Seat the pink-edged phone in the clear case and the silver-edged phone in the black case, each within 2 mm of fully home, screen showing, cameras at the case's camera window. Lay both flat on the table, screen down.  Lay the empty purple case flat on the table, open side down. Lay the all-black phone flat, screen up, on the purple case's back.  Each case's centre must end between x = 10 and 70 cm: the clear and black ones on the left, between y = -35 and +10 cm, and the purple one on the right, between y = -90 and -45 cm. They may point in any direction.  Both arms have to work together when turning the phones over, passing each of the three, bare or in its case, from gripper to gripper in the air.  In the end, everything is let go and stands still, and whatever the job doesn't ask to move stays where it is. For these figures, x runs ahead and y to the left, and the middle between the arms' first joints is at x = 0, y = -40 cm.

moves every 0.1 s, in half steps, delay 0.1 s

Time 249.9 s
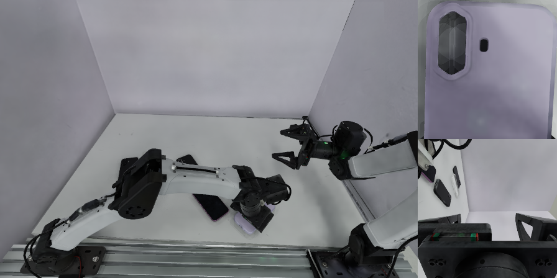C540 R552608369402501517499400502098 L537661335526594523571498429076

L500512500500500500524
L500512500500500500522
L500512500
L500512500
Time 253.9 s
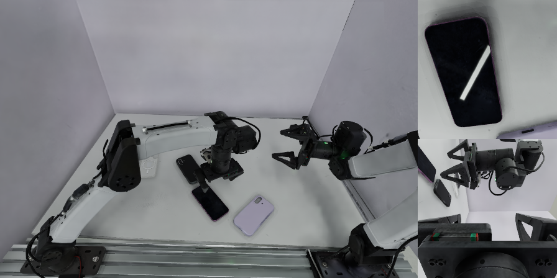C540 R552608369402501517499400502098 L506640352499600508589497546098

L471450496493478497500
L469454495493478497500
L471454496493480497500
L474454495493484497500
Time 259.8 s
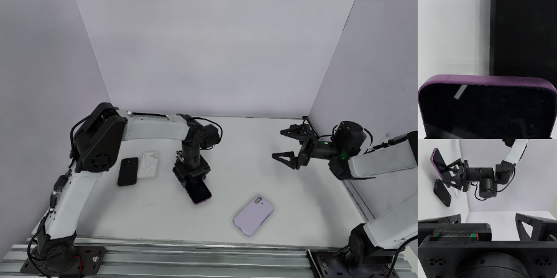C540 R552608369402501517499400502098 L482654365499600501586500551071

L445458535503528493490
L446454538504530491490
L434456545504532491490
L447458536504526491490
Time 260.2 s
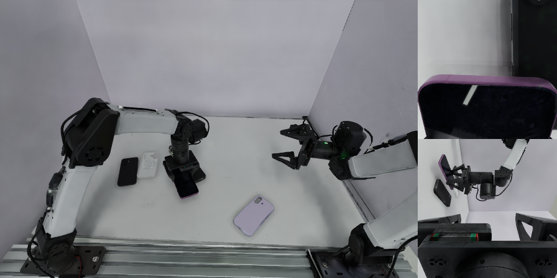C540 R552608369402501517499400502098 L473654371499600500591501542071

L445458537506528492490
L447460536506530492490
L437460540504534491490
L451460533503526493490
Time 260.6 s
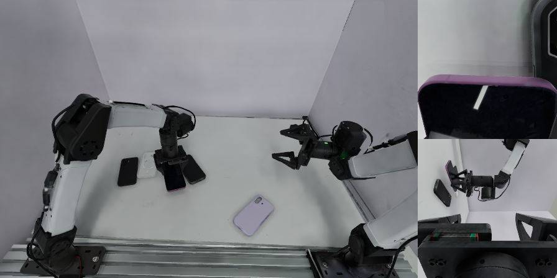C540 R552608369402501517499400502098 L463653378500600499594500533071

L445460537505526493490
L445458535505530493490
L436458542505534493490
L451458533505528493490
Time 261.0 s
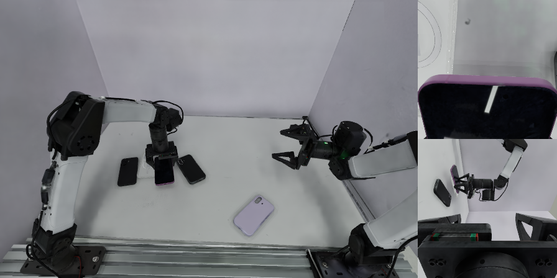C540 R552608369402501517499400502098 L453653384501600498597499524071

L448460534505526493490
L456460531505526493490
L457462534505526493490
L461462533504524495490
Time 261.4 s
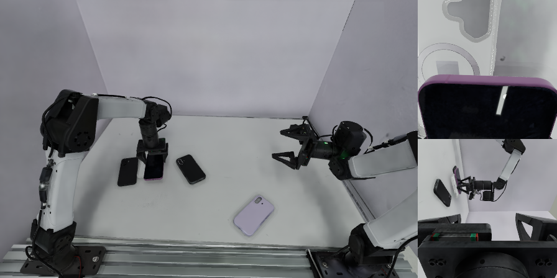C540 R552608369402501517499400502098 L443653390502600498599498513071

L475464522502518495490
L483474514502514496490
L487484505499512497490
L486488507499510497490
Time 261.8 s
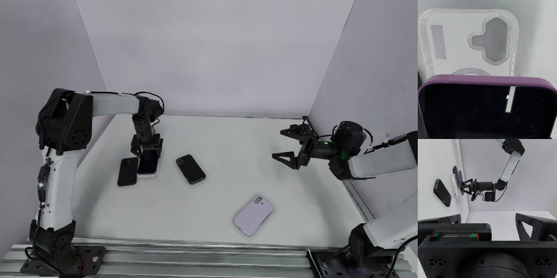C540 R552608369402501517499400502098 L439651394503600500600497508071

L483490508499508497490
L485492509499508497490
L490492507499506497490
L495494507
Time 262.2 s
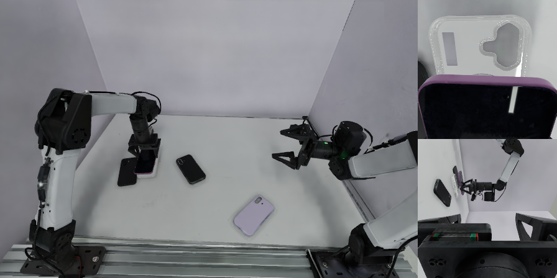C540 R552608369402501517499400502098 L436652395503600500600497505071

L498496505
L498496505
L500494504
L501492503
